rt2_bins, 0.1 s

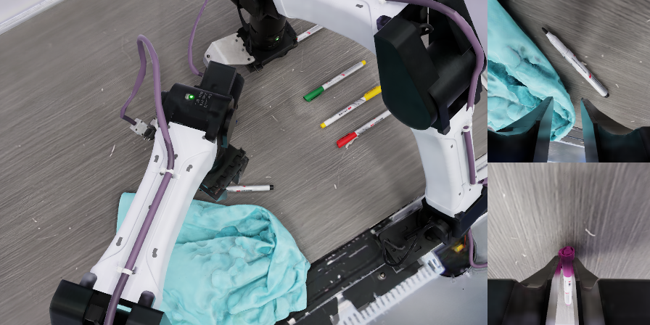R 422 -249 17, 0 1 -100, 100 2 0, 13. L 246 -24 67, -7 9 -99, 37 -92 -11, 30. Camera 146 0 759, 16 -10 -98, -53 -85 0

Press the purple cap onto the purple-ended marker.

0 128 128 129 128 128 128 255 128 128 126 128 128 143 166
